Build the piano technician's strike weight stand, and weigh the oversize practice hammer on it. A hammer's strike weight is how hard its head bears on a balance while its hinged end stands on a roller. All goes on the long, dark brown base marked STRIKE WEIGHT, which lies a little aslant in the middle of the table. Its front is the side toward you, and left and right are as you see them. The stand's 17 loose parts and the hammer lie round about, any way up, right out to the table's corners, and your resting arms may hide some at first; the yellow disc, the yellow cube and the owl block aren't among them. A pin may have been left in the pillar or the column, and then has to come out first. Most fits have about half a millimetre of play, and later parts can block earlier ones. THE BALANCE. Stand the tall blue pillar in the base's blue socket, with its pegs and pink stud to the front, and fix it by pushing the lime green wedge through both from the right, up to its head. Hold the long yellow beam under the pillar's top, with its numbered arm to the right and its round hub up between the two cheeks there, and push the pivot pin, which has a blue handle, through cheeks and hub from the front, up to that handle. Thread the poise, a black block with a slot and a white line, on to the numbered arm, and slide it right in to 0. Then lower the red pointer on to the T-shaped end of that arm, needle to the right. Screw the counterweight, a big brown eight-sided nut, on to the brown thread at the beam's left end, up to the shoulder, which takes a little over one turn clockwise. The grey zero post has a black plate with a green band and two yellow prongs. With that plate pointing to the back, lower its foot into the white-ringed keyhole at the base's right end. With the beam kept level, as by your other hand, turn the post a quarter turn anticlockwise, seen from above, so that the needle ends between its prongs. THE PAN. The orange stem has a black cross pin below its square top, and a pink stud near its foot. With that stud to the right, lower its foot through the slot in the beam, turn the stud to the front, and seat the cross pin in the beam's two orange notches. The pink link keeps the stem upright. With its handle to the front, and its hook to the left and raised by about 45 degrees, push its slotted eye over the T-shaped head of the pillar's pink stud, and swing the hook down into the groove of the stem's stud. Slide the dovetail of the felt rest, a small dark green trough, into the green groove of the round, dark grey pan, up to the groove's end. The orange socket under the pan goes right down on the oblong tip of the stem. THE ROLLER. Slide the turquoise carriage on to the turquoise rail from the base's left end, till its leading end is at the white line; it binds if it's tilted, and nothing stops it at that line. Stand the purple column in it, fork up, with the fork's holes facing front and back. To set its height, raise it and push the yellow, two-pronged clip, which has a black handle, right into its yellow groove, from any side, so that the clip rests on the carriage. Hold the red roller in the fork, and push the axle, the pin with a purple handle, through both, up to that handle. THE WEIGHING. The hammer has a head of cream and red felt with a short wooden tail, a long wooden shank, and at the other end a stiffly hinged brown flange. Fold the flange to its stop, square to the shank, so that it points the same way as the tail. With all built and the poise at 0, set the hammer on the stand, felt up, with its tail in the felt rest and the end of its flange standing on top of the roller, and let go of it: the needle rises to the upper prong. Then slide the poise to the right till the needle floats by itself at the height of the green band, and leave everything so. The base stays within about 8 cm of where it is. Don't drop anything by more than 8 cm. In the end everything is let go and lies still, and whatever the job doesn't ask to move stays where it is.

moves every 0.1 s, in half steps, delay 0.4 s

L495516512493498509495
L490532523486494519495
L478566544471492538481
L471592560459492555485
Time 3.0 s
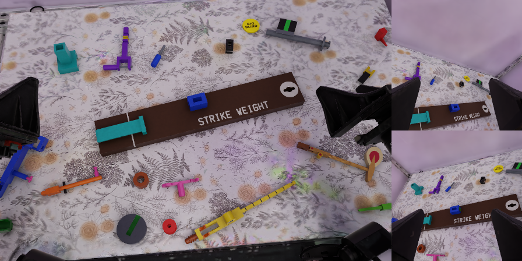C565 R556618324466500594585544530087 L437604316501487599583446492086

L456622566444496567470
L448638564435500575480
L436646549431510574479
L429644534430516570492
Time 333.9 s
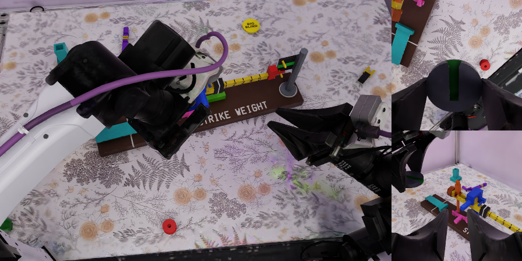C565 R533634322418475551553500585026 L485649321527592529569503427064

L504500551512546481490
L509494531514534481490
L516490525518524479490
L517500515514516483490
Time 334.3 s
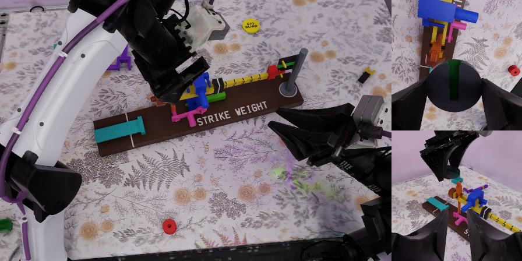C565 R533634321418473550552501585026 L485651344536592518546499411064

L514502505509510487490
L510478499511506487490
L506466497511504489490
L506466495507504489490
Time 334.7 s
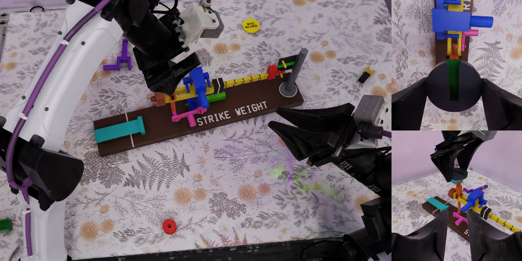C565 R533634321418473550552501585026 L485656351543589515533500406064

L505468494507504491490
L505468490505504490490
L503468490505502490490
L503470490505502492490
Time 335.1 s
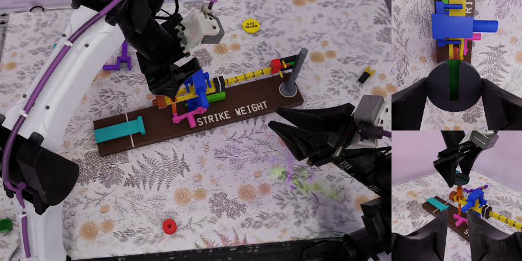C565 R533634321418473550552501585026 L486659352545588515531501405064

L501474492503502494490
L501484494
L500496498
hold
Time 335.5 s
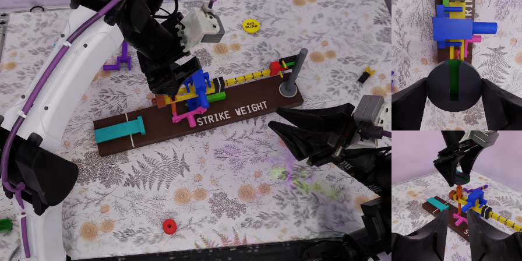C565 R533634321418473550552501585026 L486657352546587516530501405064

hold
hold
hold
hold
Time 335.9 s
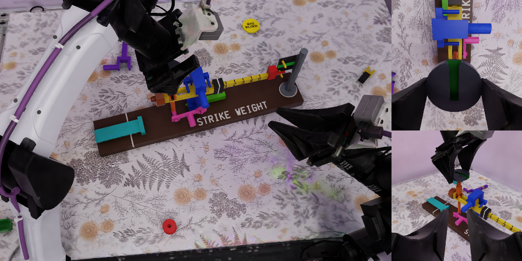C565 R533634321418473550552501585026 L487655351549586517529502404064

L500504502
L500506502
L500506502
L500508502
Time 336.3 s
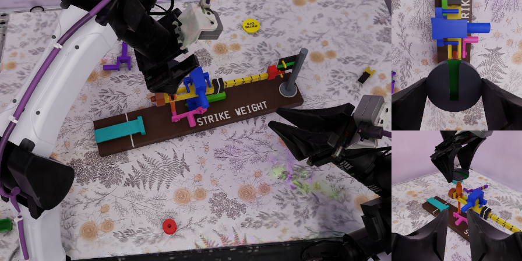C565 R533634321418473550552501585026 L487654351549586517529502404064

L500508502
L504512502
L506516503
L506520505500500504490
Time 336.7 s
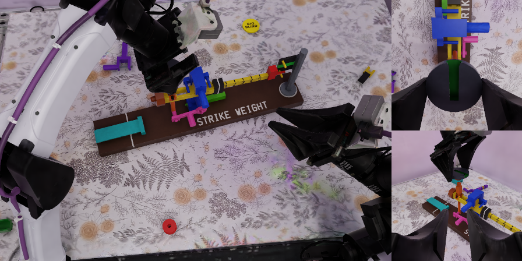C565 R533634321418473550552501585026 L486653351549586517529502404064

L508524505
L506524505
L503524506
L502522504
L502520504
L502520504
L502520504
L502518504
L502510504
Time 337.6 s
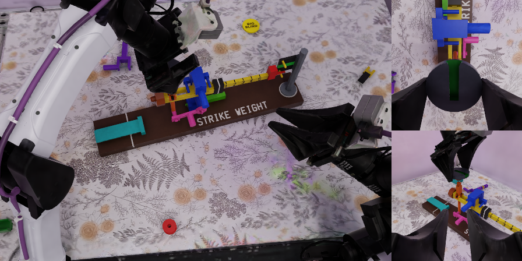C565 R533634322418473550552501585026 L487654351549586517529502404064

L504506502
L504504500
hold
hold
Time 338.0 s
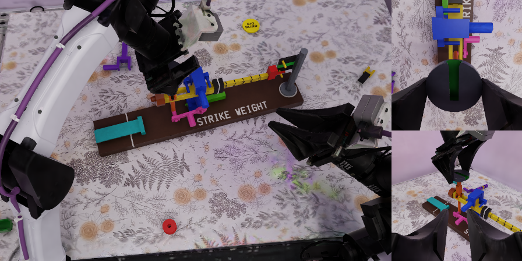C565 R533634322418473550552501585026 L486656351548586517529502404064

hold
hold
L498500496
L499500494500498498490
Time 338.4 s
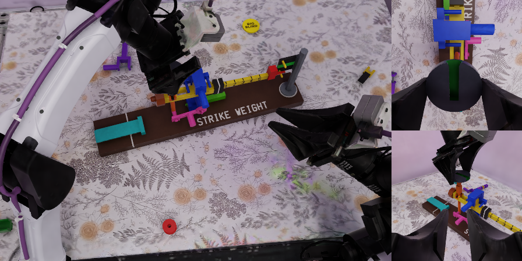C565 R533634322418473550552501585026 L487656352547586517529503404064

L499498494
L499494494
L500478498506498497490
L500474496506500497490
L500474496506500497490
L500474496506500497490
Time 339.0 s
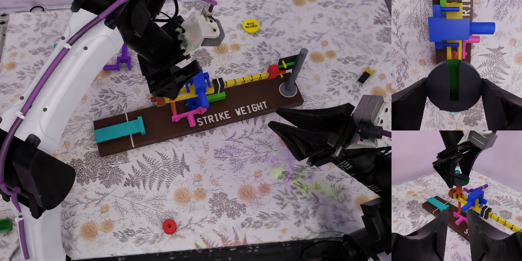C565 R533634322418473550552501585026 L487659351546587515529501404064

L498474496506500497490
L498474496504500496490
L500478498
L500484498
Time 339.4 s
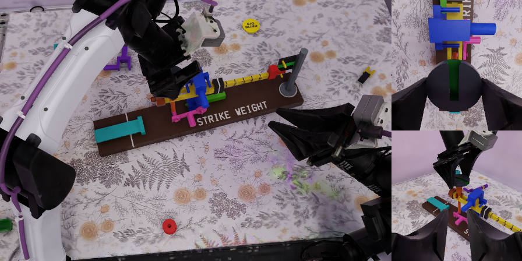C565 R533634322418473550552501585026 L487660351546587515529501404064

L500490500
L500492500
L500492500
L500494498
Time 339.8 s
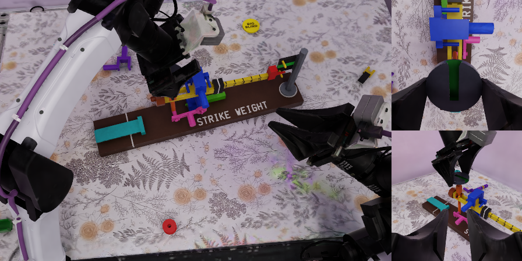C565 R533634322418473550552501585026 L487658351547587517530502404064

hold
hold
hold
hold
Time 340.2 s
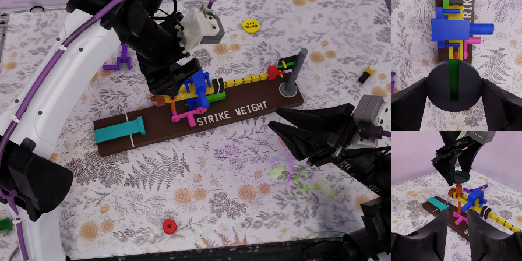C565 R533634322418473550552501585026 L487656351548586518530503405064

hold
hold
L502502502500500498490
L502504502502500496490
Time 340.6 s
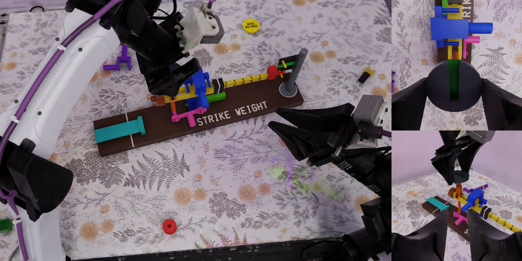C565 R533634322418473550552501585026 L487656351547586517530503405064

L502506504
L502510504
L502516502
L502522502
L500520502
L502516504
L502512504
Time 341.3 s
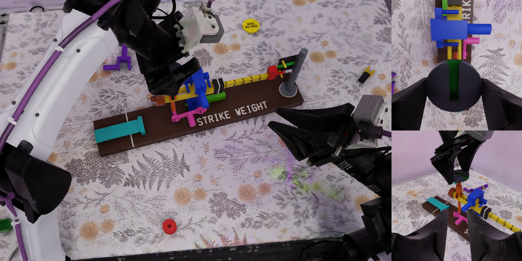C565 R533634322418473551552501585026 L487655351549586518529503404064

L502514502
L500514502
L500512502
L500506502
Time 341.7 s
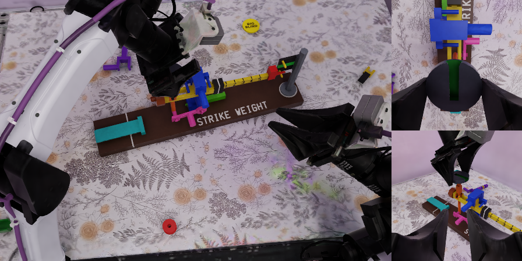C565 R533634322418473551552501585026 L487656351549586518529503404064

hold
hold
hold
hold
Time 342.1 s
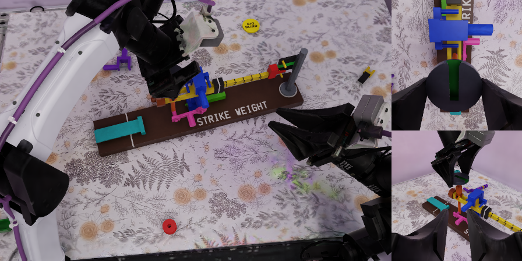C565 R533634322418473551552501585026 L487658351549586518529503404064

hold
L502506500
L504512500
L502512500
L502512502500500502490
L502512502
L502510502
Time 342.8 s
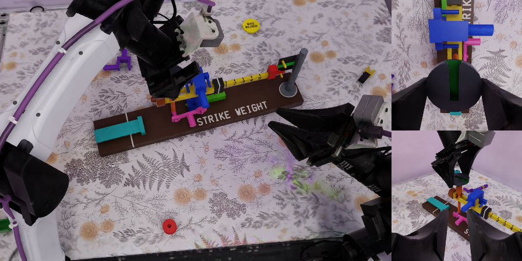C565 R533634322418473551552501585026 L487659351549586518529503404064

L500508502
L500504502
hold
hold
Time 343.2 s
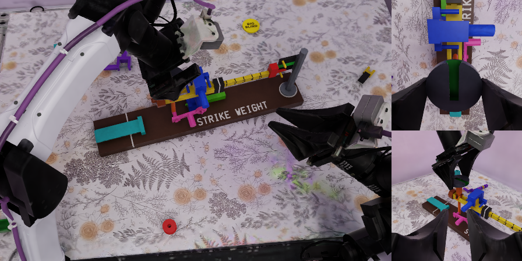C565 R533634322418473551552501585026 L487660351549586518529503404064

hold
hold
hold
hold
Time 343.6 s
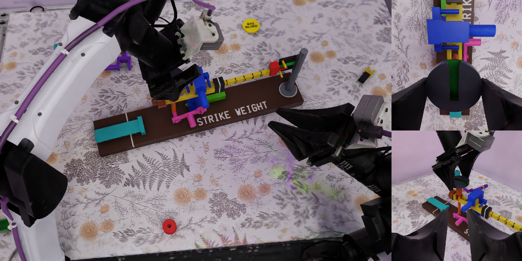C565 R533634322418473551552501585026 L487661351549586518529503404064

hold
hold
L498502502500500502514
L498502502500500502513
L498502502500500502512
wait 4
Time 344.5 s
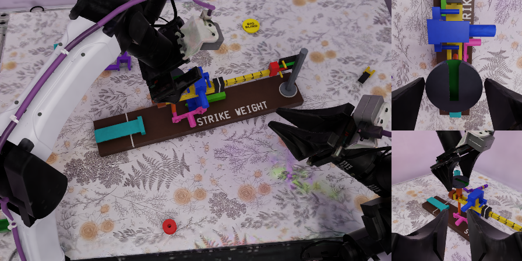C565 R533634322418473551552501585026 L487661351549586518530503405075

hold
hold
hold
hold
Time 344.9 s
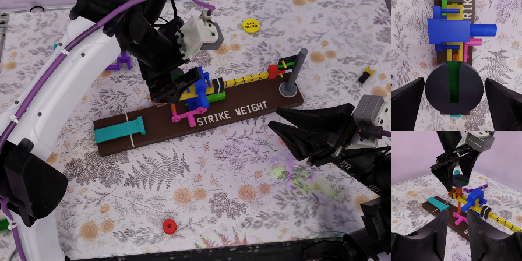C565 R533634322418473551552501585026 L487661351548586518530503405076

L500504498
L500506498
L500506498
L500506498
L500484498
L500462498
L498444496
L495440490
L486458479492498505500
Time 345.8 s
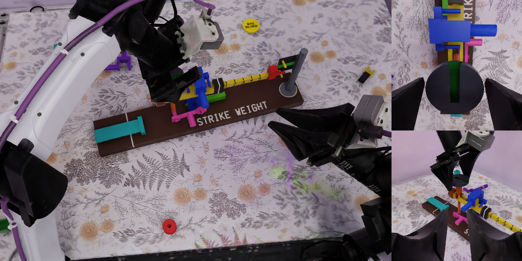C565 R533634322418473551552501585026 L487660351548586518530503405076

L478474472485494509500
L466492471479482510500
L456498472475468512500
L438502475473442514490
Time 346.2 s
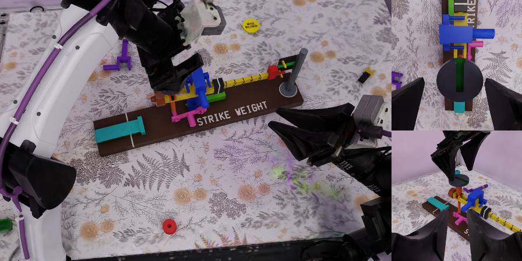C565 R533634322418473551552501585026 L488651353550584521530506405076

L424502477471422516490
L398512467468396519485
L382514452466380523491
L368518428465368529488
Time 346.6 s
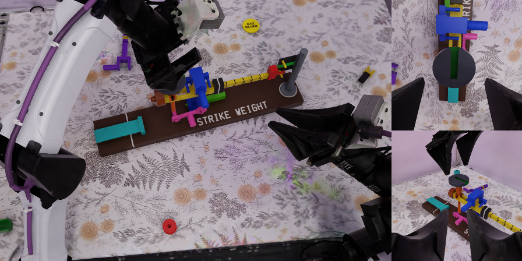C565 R533634322418473551552501585026 L485647350545587519536502407075

L366506420475362530493
L362512404481358534489
L361522394485354539493
L361534390492354543492
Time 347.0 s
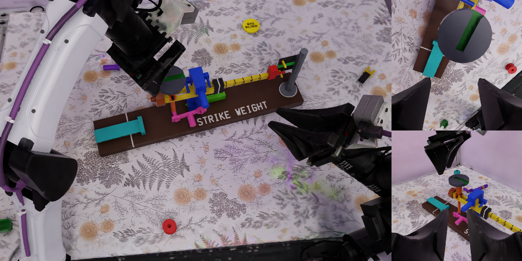C565 R533634322418473551552501585026 L472652345526595518572493431058

L363542390500354546500
L362556396514354549500
L364564406526356552500
L363576412539358556500
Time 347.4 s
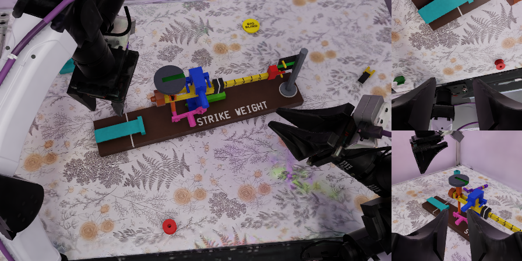C565 R533634322418473551552501585026 L454655329498599513599504488046

L363582418549362558500
L361594418559368561500
L361598418565374564500
L368600422567388564500
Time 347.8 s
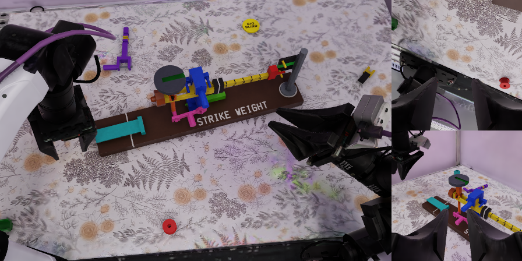C565 R533634322418473551552501585026 L435663311469595500582526551043

L376596429565400562500
L392582449554426553500
L405570466541448542500
L423550487529470531500
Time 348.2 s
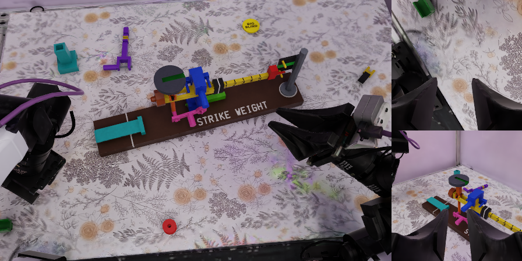C565 R533634322418473551552501585026 L418679295447585492529526592043

L438538499518486522500
L458520502511496517500
L472510500503502514500
L481506492497502512500
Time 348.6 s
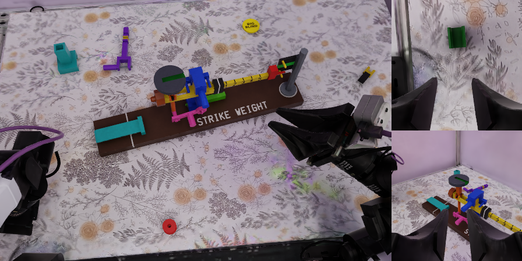C565 R533634322418473551552501585026 L404693285435575487488508599043

L483506485495502512500
L486506479493500509500
L486506477493500509500
L488504479493500507500
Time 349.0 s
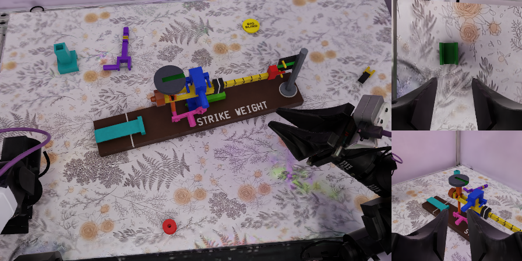C565 R533634322418473551552501585026 L400696288433573490483498599043

L491502487495500506500
L495500494
hold
hold
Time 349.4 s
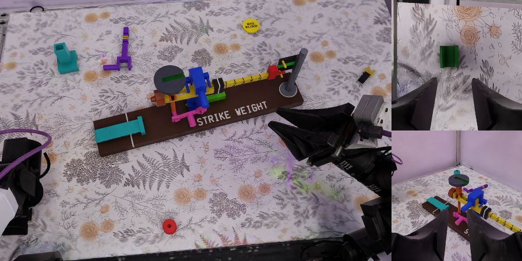C565 R533634322418473551552501585026 L398696287431572489484499599043

hold
hold
L490510499500498500500
L482518496500496500500
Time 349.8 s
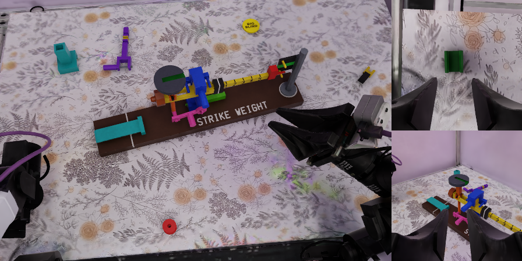C565 R533634322418473551552501585026 L397696286429570489484500599043

L480522496
L482520502
L485514509
L485512511
L487510511
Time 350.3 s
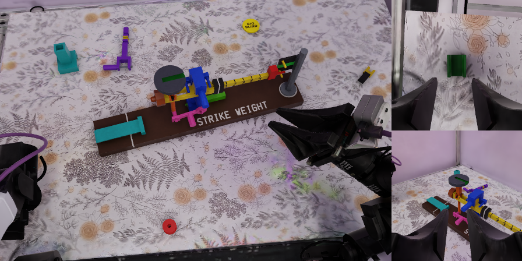C565 R533634322418473551552501585026 L396698284430570486482501598043

L489510509
L491510509
L493510509
L493508509
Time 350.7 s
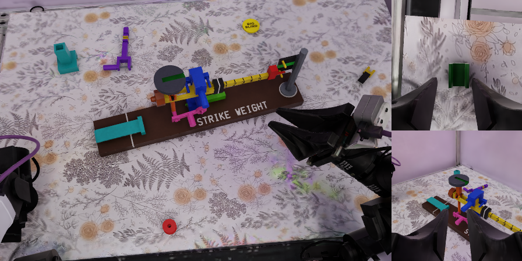C565 R533634322418473551552501585026 L393700284430569485481501598043

L495506508
L499504508
L501504508
L503504508
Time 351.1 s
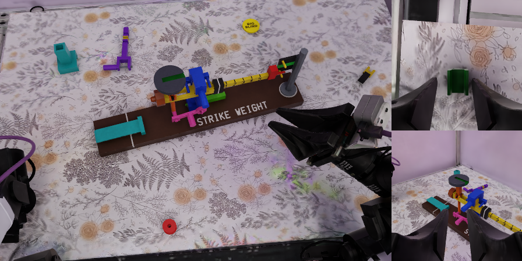C565 R533634322418473551552501585026 L392702284429569486482501598043

L503504508
L503504506
L504504504502500498460
L504504502500500496460
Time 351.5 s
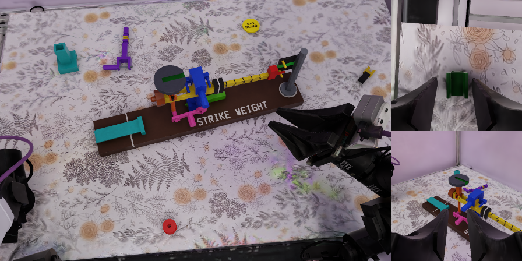C565 R533634322418473551552501585026 L391702284429569486482501598043

L504504502500498498470
L504502500500498498476
L504502500500500498476
L504502500500498496476
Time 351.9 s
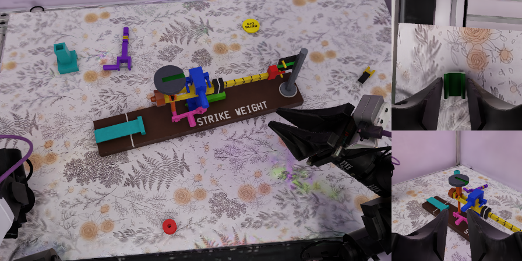C565 R533634322418473551552501585026 L391702284429569487482500598027

L504502500
L504502500
L504502500
L504502500
L504502500
L504502500
L506502501
L504502500
L504502500
L504502500
L504502500
L504502500
L506502501
R492502517498498496500 L506482501
R487504535499498494500 L506462501
R481508557497494492500 L514432525499512492490
R476500564501492492500 L519406554499526488490
R479482552510488495500 L534382591498548482490
R481468534516488497500 L553378609492568473490
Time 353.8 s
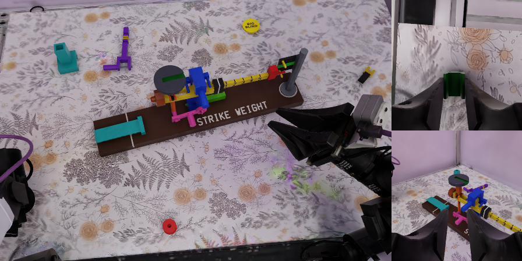C565 R533635323418475551552502585026 L391702284429569486482501598025

R487460513520488500500 L573380611484582471490
R490450497522490502500 L585384608480590470490
R493456493520492502500 L596386601482596472490
R493464493516494499500 L602384595484600475490
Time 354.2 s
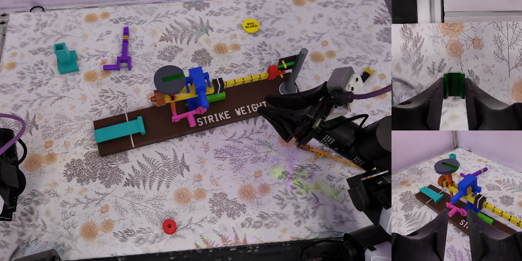C565 R530644334417486553552510585026 L394689294433574497495500600025

R494468495514494499500 L611384588488604477490
R494470495512494499500 L619384583490608479490
R494474495510494501500 L628386575493612483490
R496486496506496501500 L635388568497616486490
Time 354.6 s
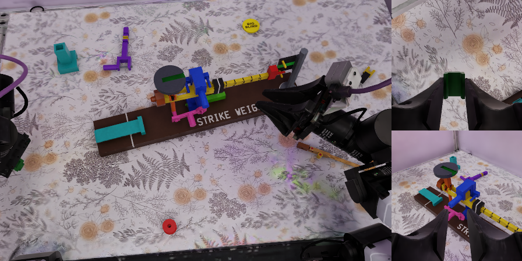C565 R530642336416484551551507586026 L406672314447583519538502593025

R498496498 L643392559501620486490
L650396553507622487490
L661404546513626487490
L667412541517630487490
